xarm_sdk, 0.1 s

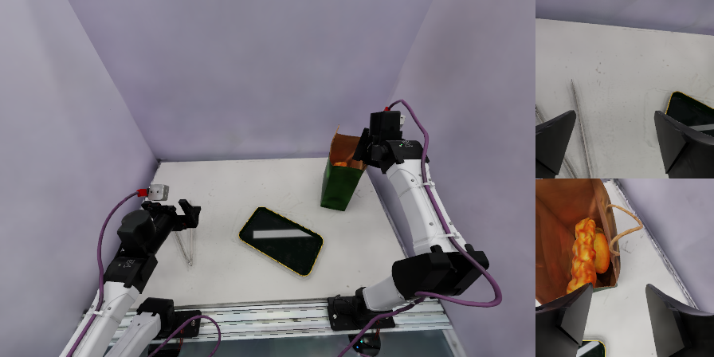R 399 -369 331, 70 -43 -57, -51 -86 2, 63. L 291 253 231, 95 -18 -25, -13 -97 20, 87. Camera -93 -3 819, 65 -3 -76, -4 -100 0
right.set_servo_cartesian([399.5, -368.7, 330.8, 177.9, -55.4, -29.2])
right.set_gripper_position(613)
left.set_servo_cartesian([291.3, 253.1, 231.0, 140.2, -71.3, 30.9])
left.set_gripper_position(850)

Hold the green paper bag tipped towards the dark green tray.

right.set_servo_cartesian([427.3, -382.3, 311.9, 178.4, -56.1, -30.1])
right.set_gripper_position(607)
left.set_servo_cartesian([291.3, 253.1, 231.1, 140.2, -71.4, 30.9])
